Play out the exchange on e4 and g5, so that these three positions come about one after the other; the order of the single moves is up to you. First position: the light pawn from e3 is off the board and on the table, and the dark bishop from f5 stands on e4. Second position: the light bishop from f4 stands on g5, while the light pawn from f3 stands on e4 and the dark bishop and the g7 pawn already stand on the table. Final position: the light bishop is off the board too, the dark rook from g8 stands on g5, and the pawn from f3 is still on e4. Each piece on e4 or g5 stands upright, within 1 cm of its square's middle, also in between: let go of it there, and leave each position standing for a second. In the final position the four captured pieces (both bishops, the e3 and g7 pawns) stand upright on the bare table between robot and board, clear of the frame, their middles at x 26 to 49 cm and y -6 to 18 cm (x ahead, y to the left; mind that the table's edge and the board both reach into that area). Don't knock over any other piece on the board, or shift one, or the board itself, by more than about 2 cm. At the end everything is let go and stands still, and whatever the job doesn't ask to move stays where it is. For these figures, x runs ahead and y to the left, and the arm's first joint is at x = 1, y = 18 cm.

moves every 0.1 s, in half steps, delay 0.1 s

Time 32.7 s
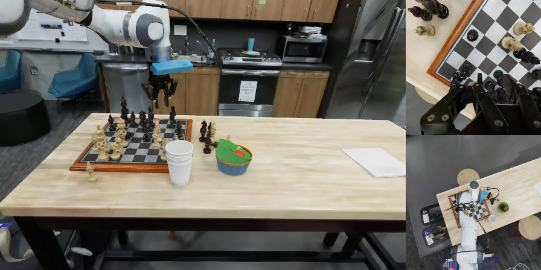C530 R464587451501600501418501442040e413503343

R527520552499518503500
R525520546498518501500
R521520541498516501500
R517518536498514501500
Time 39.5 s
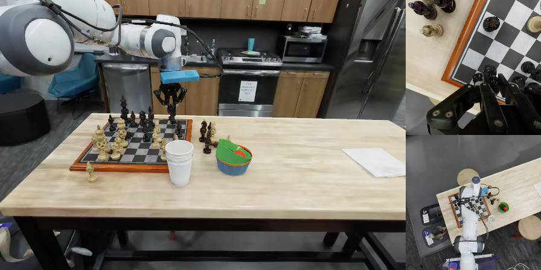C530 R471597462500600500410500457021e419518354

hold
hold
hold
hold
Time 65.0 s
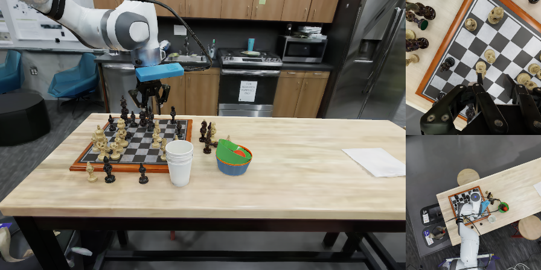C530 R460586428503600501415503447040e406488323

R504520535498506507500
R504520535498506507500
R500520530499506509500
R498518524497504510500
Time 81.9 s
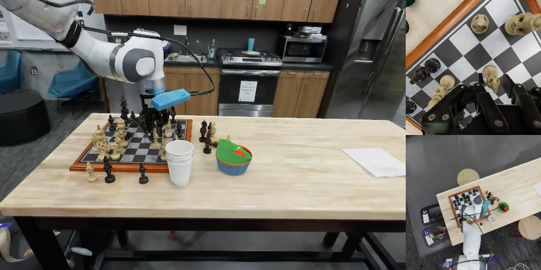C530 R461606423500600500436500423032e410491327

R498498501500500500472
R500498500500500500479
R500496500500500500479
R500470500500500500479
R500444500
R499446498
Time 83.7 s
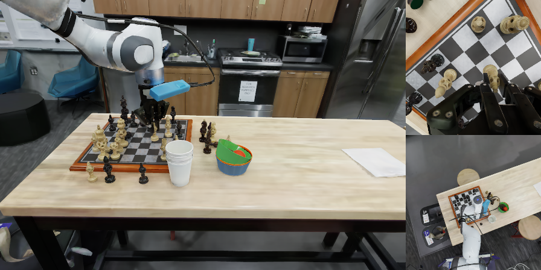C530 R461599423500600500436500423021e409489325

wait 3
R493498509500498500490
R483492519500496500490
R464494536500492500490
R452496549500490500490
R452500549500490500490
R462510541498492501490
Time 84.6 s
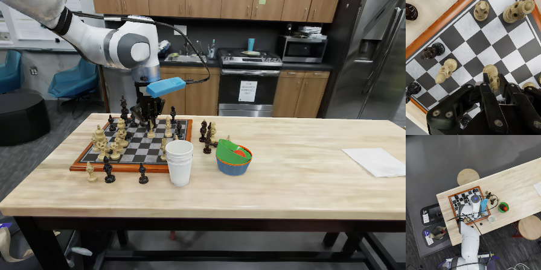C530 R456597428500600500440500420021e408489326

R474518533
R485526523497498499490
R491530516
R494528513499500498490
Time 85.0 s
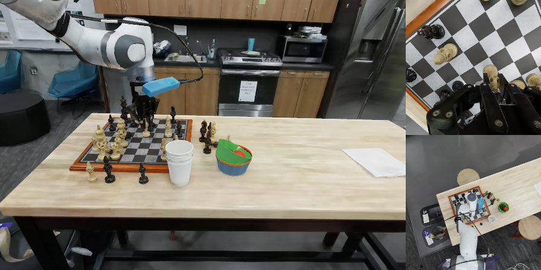C530 R451600432499600499443499418021e408491329

R498524511
R500522513
R500520513
R500522513
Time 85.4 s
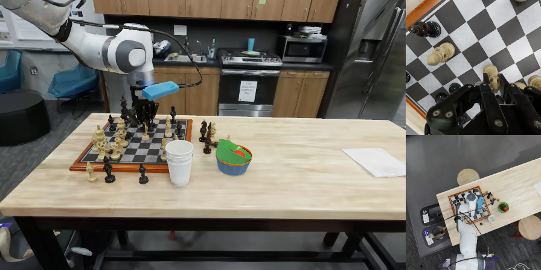C530 R450603432499600498444497417021e409492331

R500520513
R502516510
R502510510
R501506508
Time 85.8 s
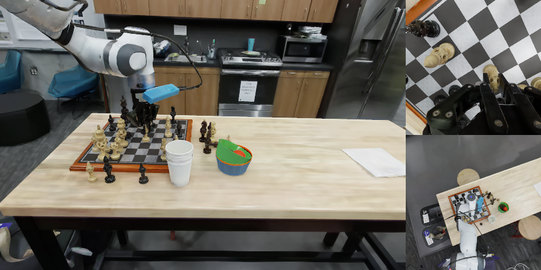C530 R450606432499600498444497417021e409493332

R501502508
R501502508
R501502508
R498504507
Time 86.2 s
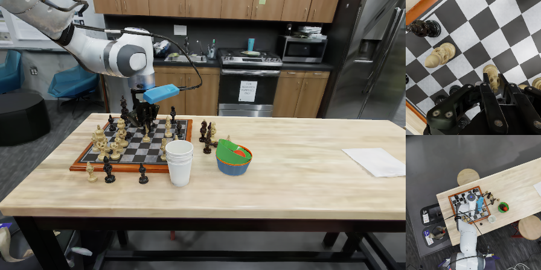C530 R451606433499600498444498417021e409493332

R497504503
R497504499
R499502496
R501500496
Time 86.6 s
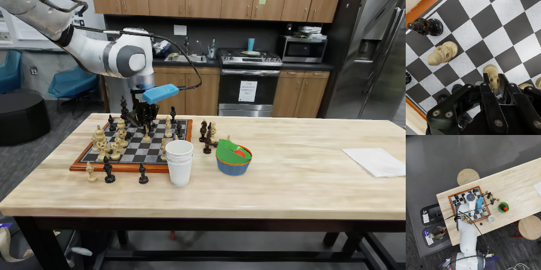C530 R450606434500600499443499418021e409493332

R501500496
R501500496
R501500496
R501500496
R501500496
R501500496
R501500496500498500519
R501500496500498500519
R501500496500498500519
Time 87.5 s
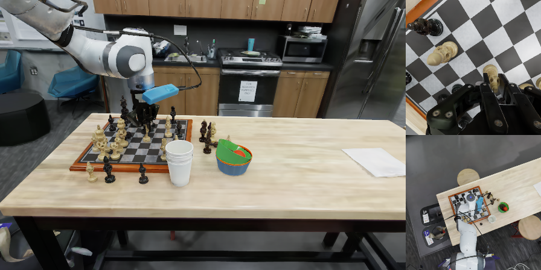C530 R450606434500600499443500418025e409493332

R500496500500498500512
R501492502
R501490504
R502452506
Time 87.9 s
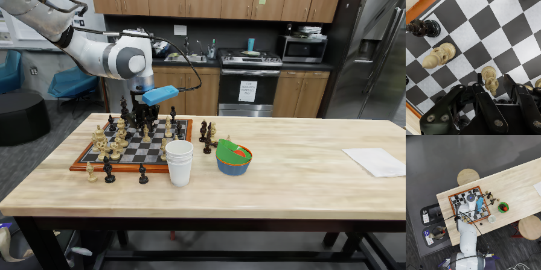C530 R450607433500600499443499418040e409493332

R504416505
R514396510
R526388512
R537414519
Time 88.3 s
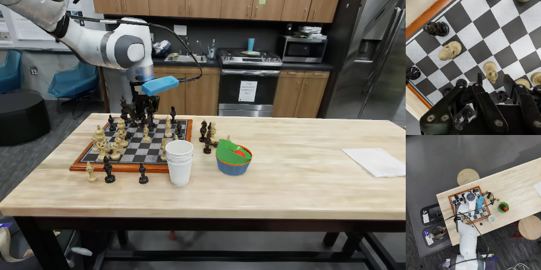C530 R452597434501600501443501418040e408491329

R546440522
R555474529
R557494535495498504500
R555508540495498504500
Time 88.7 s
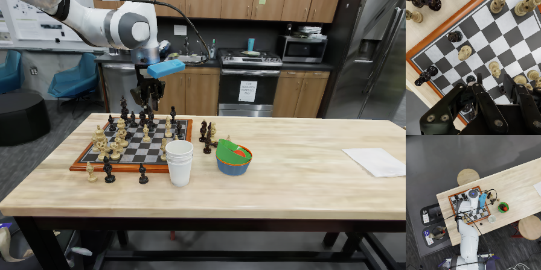C530 R458585436502600502442502418040e409491328

R548516540495496504500
R539516537495496504500
R531514531496496506500
R523512528496496506500
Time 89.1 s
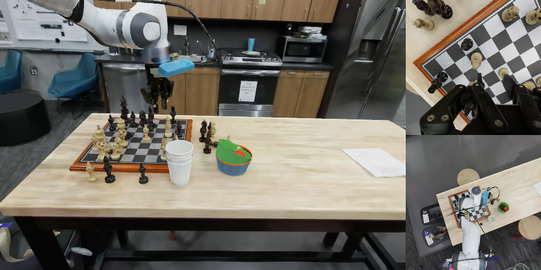C530 R465586439502600501442502418040e412494332

R520512525498496505500
R517512524498498505500
R516514522498498505500
R516514522496498506500
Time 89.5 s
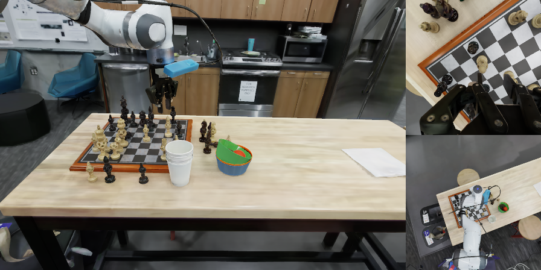C530 R468587441502600501442502418040e414496335

R511512519496496506500
R506512517496496506500
R501510515498496505500
R498508513498496505500
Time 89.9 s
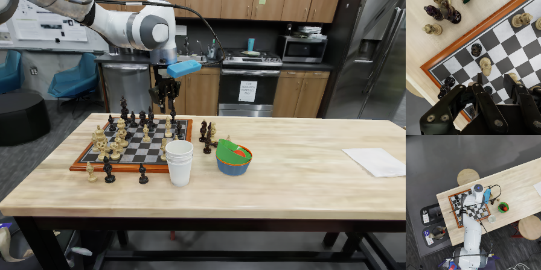C530 R470587442502600501442502418040e415498336

R498508511498498505500
R498508511498498505500
R498508511
R497506510
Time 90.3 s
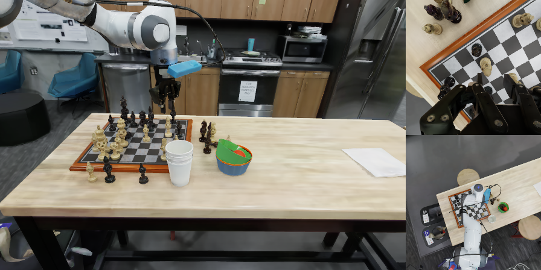C530 R470588442501600500443501418040e416499337

R496504508
R497500503
R496498501
R496496499
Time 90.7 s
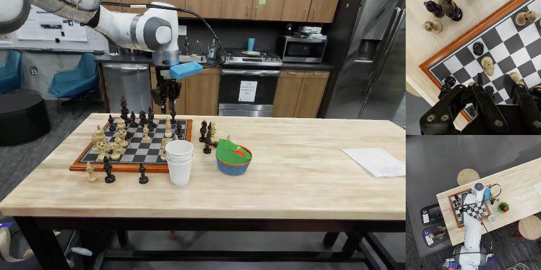C530 R470589444500600500443500418040e416500339

R497498499
R499498496
R499500496
R499500496
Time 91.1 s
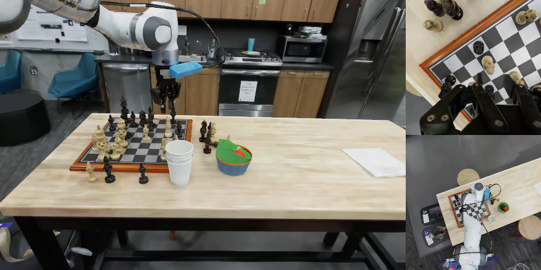C530 R470589444500600500443500418040e416500339

R499500496
R499500496
R499500496
R499526496
R499548496
R499564496
R503556501
R504552505
R505544507
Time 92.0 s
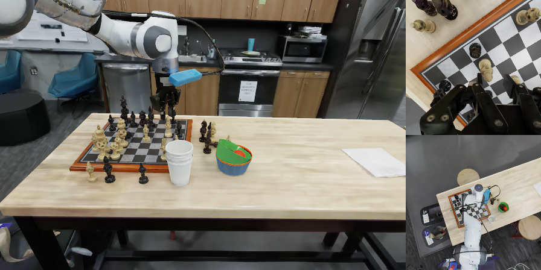C530 R469595442499600498443498418040e417501339

R505540509
R503536509
R503532509
R503530508
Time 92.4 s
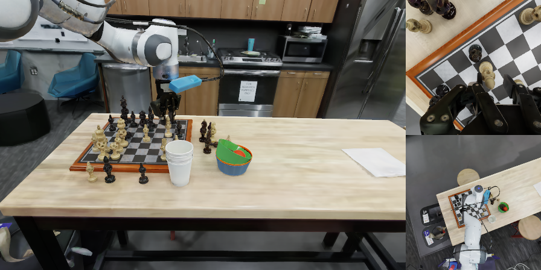C530 R469600442499600498443498418040e417502340

R503528508
R503526508
R503526509
R503520509
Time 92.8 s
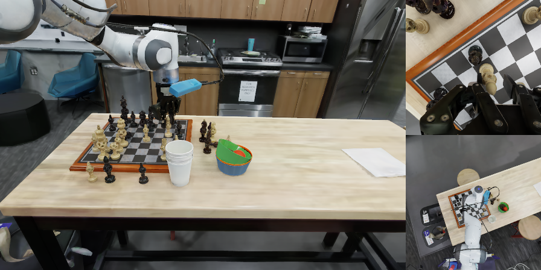C530 R469603442499600498443498418040e417503341

R503514509
R503510509
R503508508
R502508506
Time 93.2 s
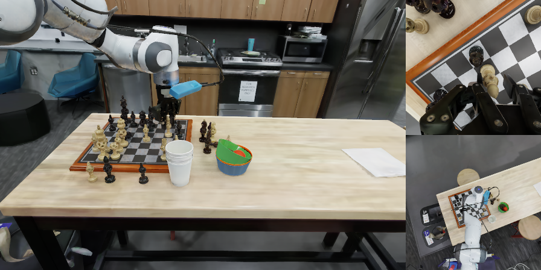C530 R470605443499600499443499418040e418503341

R499506504
R499504503
hold
hold
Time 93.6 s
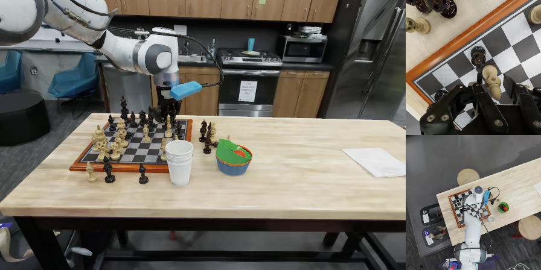C530 R470606443500600500443500418040e418503342

hold
hold
R500498500500500500460
R502498499500500500460
R502498499500500500463
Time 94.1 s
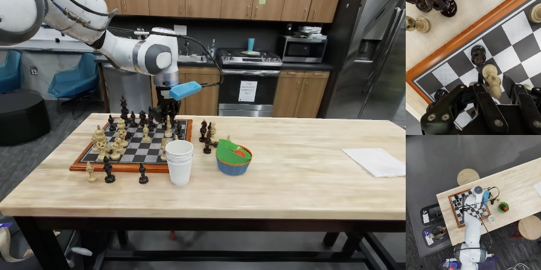C530 R470606443500600500443500418033e418503342

R502498499500500500472
R502496499500500500476
R502496499500500500476
R502472499500500500476
R502446499
R499448498
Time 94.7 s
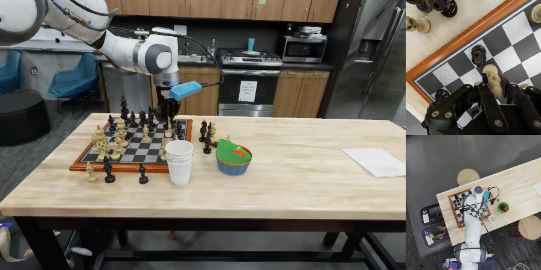C530 R470605444500600500443500418025e418503341

R496456495
R495474491
R495486491
R495492491
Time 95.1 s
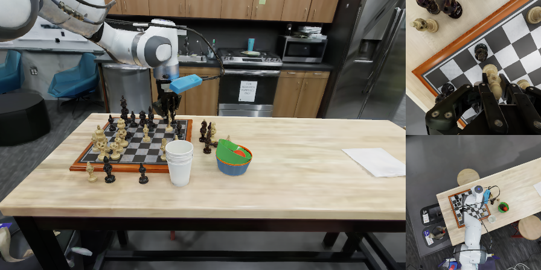C530 R470600444501600502443502418025e417502340

R495494491
R495492493
R499492496
R499494498
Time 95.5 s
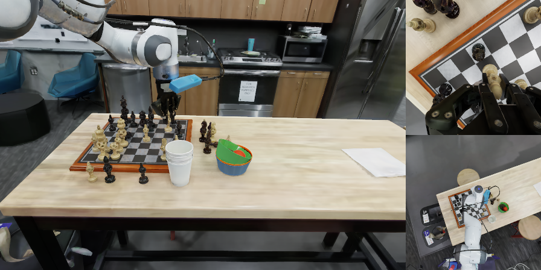C530 R470600443500600500443500418025e417502340

hold
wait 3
R493496475
R485492452
R473490425
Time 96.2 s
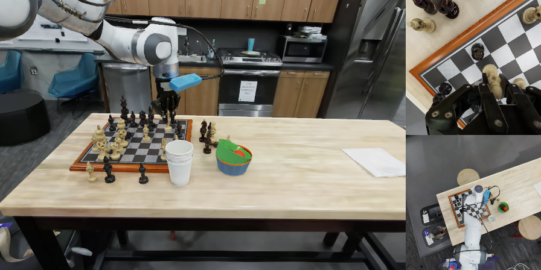C530 R469599443499600500443500418024e417501339

R466490406
R465492402
R463496397
R462498395
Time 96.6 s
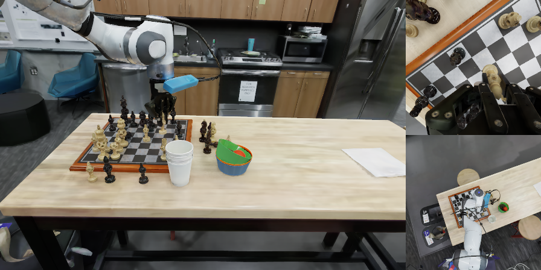C530 R466597432498600498443497418024e414495332

R464500396
R464502396505498496490
R464502396505498496490
R468502399505498496490
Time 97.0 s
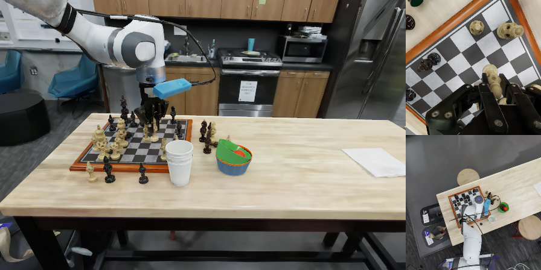C530 R460597419498600498443497418024e409488322

R468502399505498496490
R469502396505498496490
R471504402505498496490
R472508399507498495490
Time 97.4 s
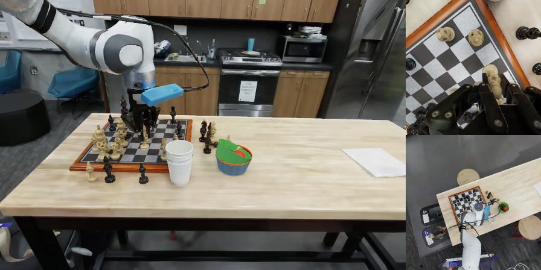C530 R455597406498600497443496418024e404483312

R472512399507498495490
R473514403507498495490
R476522409506498494490
R480526420506498494490
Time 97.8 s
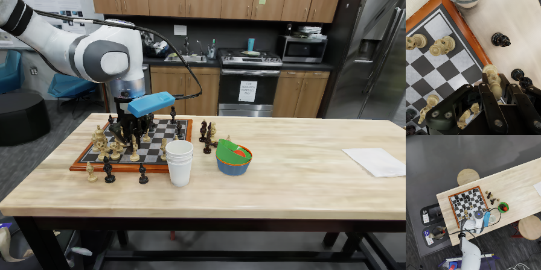C530 R450599392497600497443496418024e399481302

R484528431506498494490
R493522451507498495490
R499524467507498495490
R504524477507498495490
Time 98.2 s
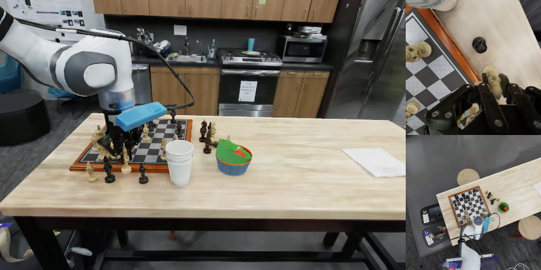C530 R446603383498600497443497418024e395480295

R507526483505498496490
R508522487505498496490
R510520492505498496490
R511520496505500496490
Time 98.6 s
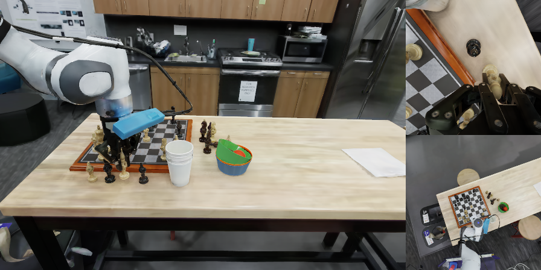C530 R445607381498600498443497418024e395480294

R512522498505500496490
R513524500
R513524500
R513520502
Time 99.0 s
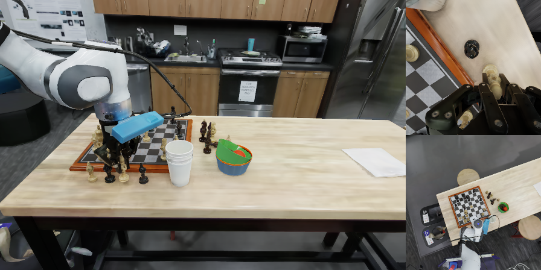C530 R445608380499600498443498418024e395480294

R514516503
R514512503
R514510503
R514510503
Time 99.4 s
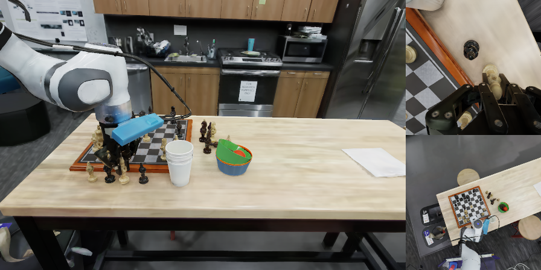C530 R445610380499600498443498418024e395480295

R514510503
R511508502
R507506502
R503504501
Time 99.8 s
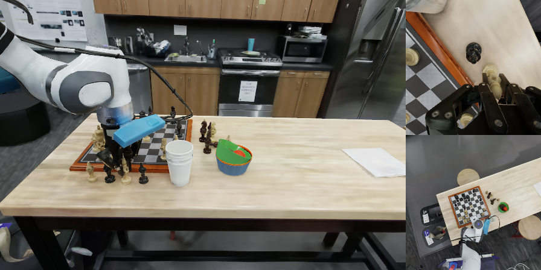C530 R446610380500600500443500418024e396480296

hold
hold
hold
R498502501500498500516
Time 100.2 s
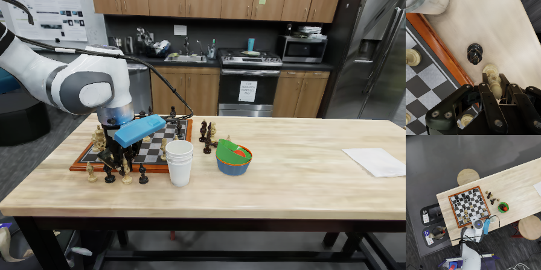C530 R447610380500600500443500418024e396480296

R498502501498500501516
R498502501498500501516
R500500500500500500509
R501494502
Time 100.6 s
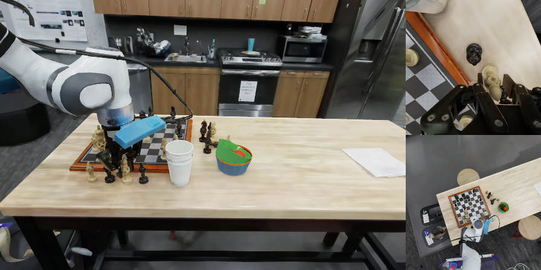C530 R446611380500600499443499418040e396480296

R501492502
R501446502
R501402502
R499384504
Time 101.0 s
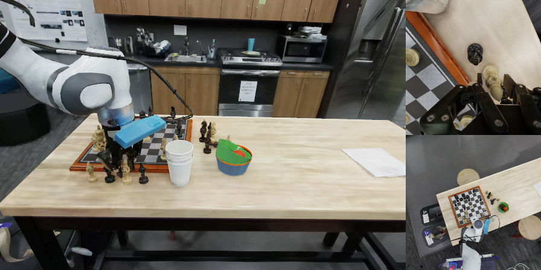C530 R447610381500600500444500417040e396480295

R498382507501504502500
R503402525501506504500
R507426542499508504500
R511452566498510507500
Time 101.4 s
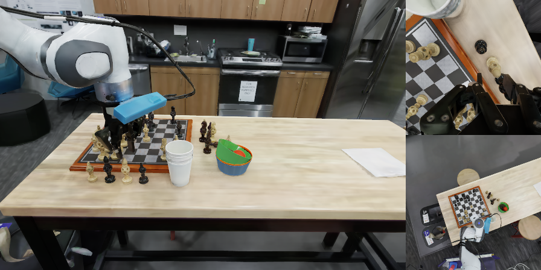C530 R448596383501600502444502417040e393479289

R512472585499512509500
R515488599500514511500
R509500578498512511500
R510504581498512511500
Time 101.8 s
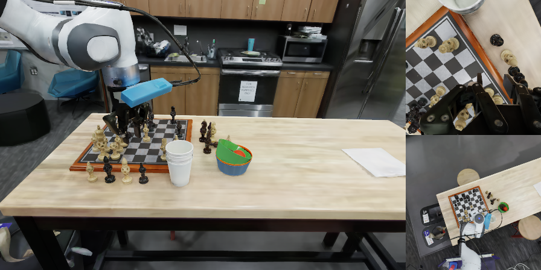C530 R451589394501600504442504419040e395480294

R512502585498512511500
R512498598498512511500
R507498578498512511500
R507500585498512511500
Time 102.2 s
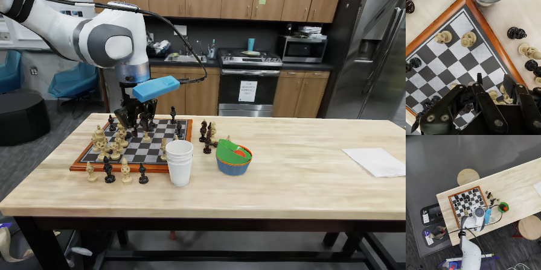C530 R455590404499600505439503421040e400481304

R509500588500512511500
R511498600500512511500
R503498580500510511500
R505500583500512511500
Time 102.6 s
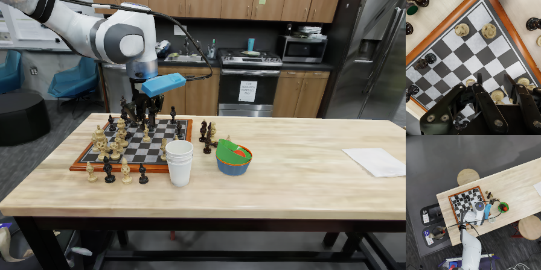C530 R458590415498600506437503422040e404484313

R507500589500512511500
R509498601500514513500
R502498582500510513500
R503500586500510513500
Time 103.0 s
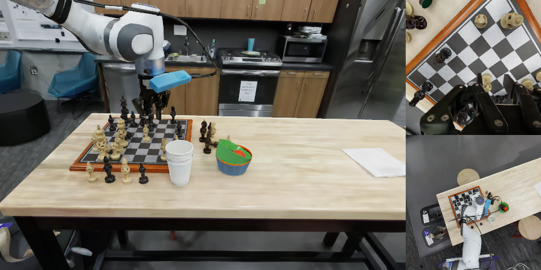C530 R461590426497600507435503424040e408488321

R506500592500512513500
R508498604500514513500
R503498584500512513500
R502500589500510513500
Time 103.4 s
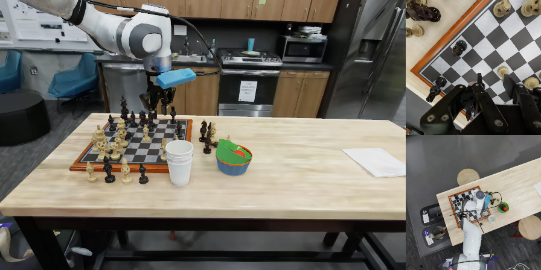C530 R464590437496600508432503427040e412493330

R504502592500512513500
R508500604502512512500
R503500584502510512500
R504502588502510512500
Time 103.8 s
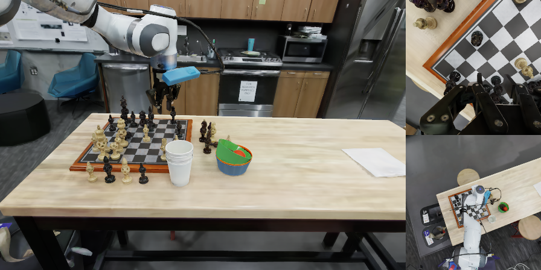C530 R466590447495599509430503429040e415498337

R504502588500510513500
R503498590502512512500
R503500586502510512500
R498500565502508512500
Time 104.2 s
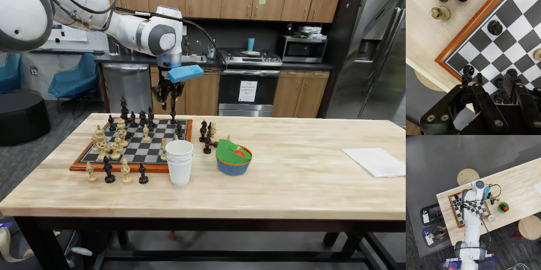C530 R469591459494599511428503431040e419507345

R496502555502508512500
R494500549502508512500
R493498545500508513500
R492498541500508513500
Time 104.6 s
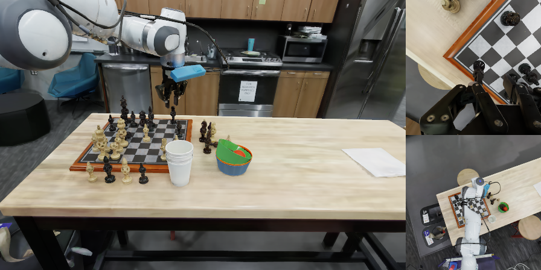C530 R471592465494599512427503432040e421515351

R490498538502508512500
R490500536502506512500
R490498531502506512500
R489498529502506512500
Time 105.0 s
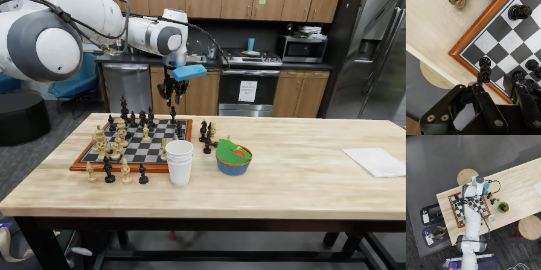C530 R472592469493599512426503433040e423520354

R488498526502506512500
R488498519502506512500
R486496514502506512500
R484494510500506513500
